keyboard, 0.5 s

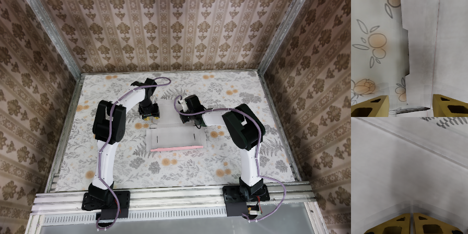R 54 920 585, -36 74 57, 85 0 53, 0. L -112 910 545, 16 99 -2, 99 -16 7, 32. Camera 935, 1 86 52, 100 -1 0

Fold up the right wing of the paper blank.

L> f11 s1
